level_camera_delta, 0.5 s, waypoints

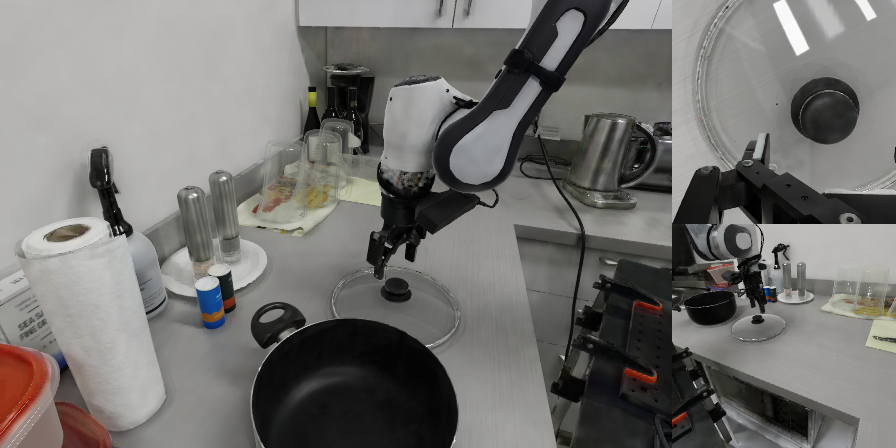R 117 405 582, 0 100 2, -72 1 -70, 88. Camera 486, 1 47 88, 100 -1 0

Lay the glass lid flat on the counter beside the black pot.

R504446495498499500499
